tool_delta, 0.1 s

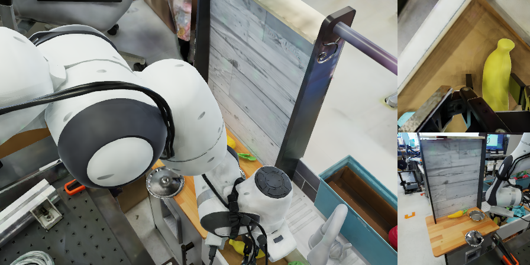R 125 956 378, -3 100 1, 25 0 97, 45. Camera 884, 0 78 62, 100 0 0

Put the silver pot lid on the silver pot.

R500500497500500500501
